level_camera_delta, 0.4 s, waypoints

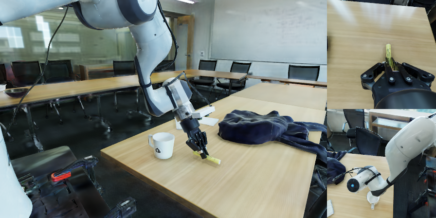R 174 422 736, 43 82 -37, -61 -3 -79, 16. Camera 451, 0 29 96, 100 -1 0

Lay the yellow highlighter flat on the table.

R510510500501502495484
